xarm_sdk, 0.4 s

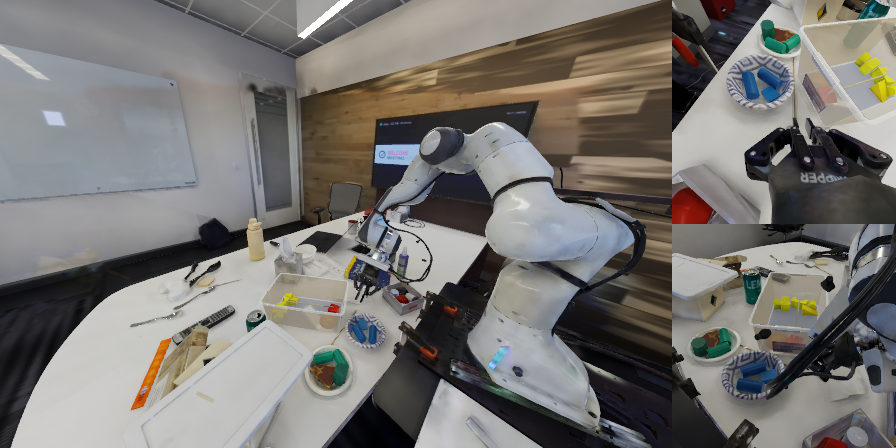R 454 -39 57, -3 67 -74, 98 17 11, 20. Camera 81 547 649, 63 -70 -34, -74 -68 3
arm.set_servo_cartesian([453.6, -38.7, 57.2, 171.7, -41.2, 105.2])
arm.set_gripper_position(193)

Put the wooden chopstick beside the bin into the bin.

arm.set_servo_cartesian([451.6, -27.5, 45.3, 172.0, -41.5, 105.0])
arm.set_gripper_position(127)
